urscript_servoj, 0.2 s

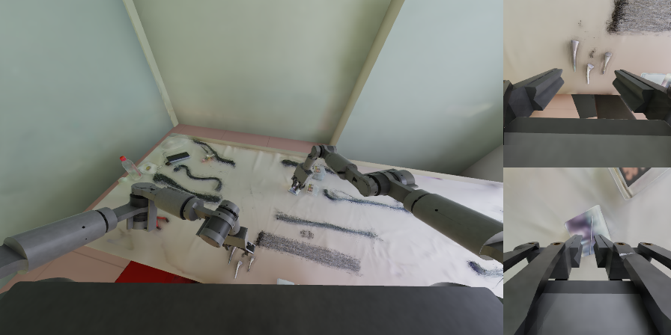R joints 155 -81 -84 -8 11 65 65, 743 -280 45, 12 7 -99, -86 -49 -14, 18. L joints 33 95 -7 -96 -54 94 -100, 325 63 152, -1 0 -100, -23 -97 0, 72. Torso joints 40. Base. Camera 108 -2 892, 69 1 -72, 1 -100 0
servoj([2.7026, -1.4223, -1.4722, -0.1376, 0.1893, 1.1278, 1.1349]) # right
rq_move(194) # right
servoj([0.5783, 1.6520, -0.1231, -1.6833, -0.9509, 1.6370, -1.7461]) # left
rq_move(8) # left
set_torso([0.040])
set_base([0.000, 0.000, 0.0000])

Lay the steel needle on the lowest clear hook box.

servoj([2.6604, -1.4244, -1.4672, -0.3220, 0.1792, 1.2599, 1.1648]) # right
rq_move(85) # right
rq_move(0) # left
set_base([0.000, 0.000, -0.0001])
